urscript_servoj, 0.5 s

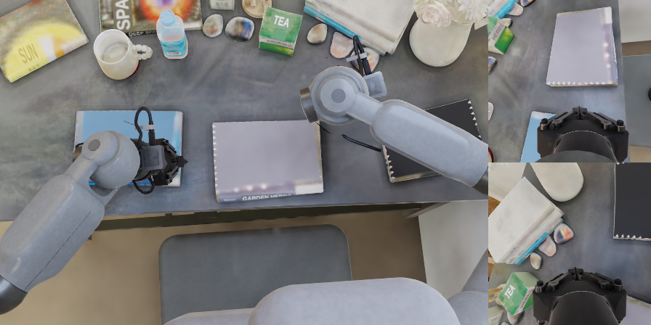R joints -8 47 -43 101 132 47 83, 517 -192 117, 37 -18 -91, -91 -25 -32, 0. L joints 41 -39 14 -107 13 32 58, 390 143 62, 17 -40 -90, -98 -3 -17, 0. Camera 117 36 1325, 20 -1 -98, -7 -100 0
servoj([-0.1328, 0.8203, -0.7448, 1.7692, 2.3103, 0.8116, 1.4505]) # right
rq_move(255) # right
servoj([0.7107, -0.6853, 0.2461, -1.8593, 0.2311, 0.5520, 1.0204]) # left
rq_move(255) # left

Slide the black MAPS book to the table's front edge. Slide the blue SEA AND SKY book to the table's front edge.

servoj([-0.4552, 0.8350, -0.3481, 1.8112, 2.0612, 0.8129, 1.4951]) # right
servoj([0.6834, -0.7088, 0.1902, -1.7678, 0.2837, 0.5120, 1.0617]) # left
